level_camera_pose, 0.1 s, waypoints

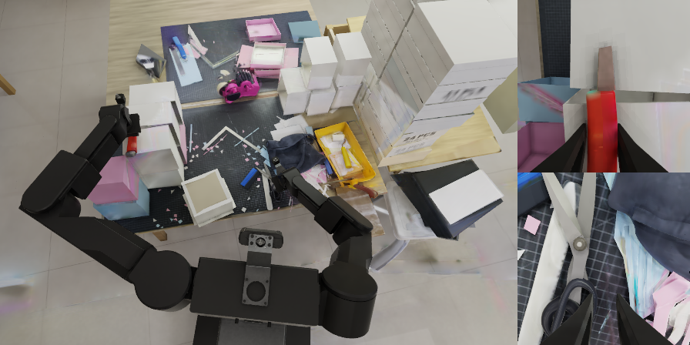R 117 1239 578, -12 96 25, 89 -1 46, 22. L -432 928 625, -6 96 26, 98 1 19, 29. Camera 1266, 1 89 46, 100 -2 0
R529810394488596525589499546022 L392732406494596526598501519029

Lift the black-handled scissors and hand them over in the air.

R530813393489597523589499546022 L393733406495597525598500518022
